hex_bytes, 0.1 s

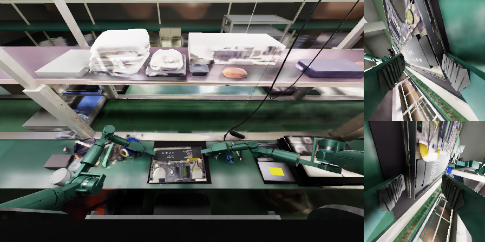R 159 769 356, -84 54 9, -55 -83 -13, 59. L -211 769 356, 80 59 -9, -52 76 38, 59. Base. Camera 821, 0 77 64, 100 0 0

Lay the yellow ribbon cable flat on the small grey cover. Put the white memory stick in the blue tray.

8558537A58057FF6AE3FB8337A77928017F897F417800800800
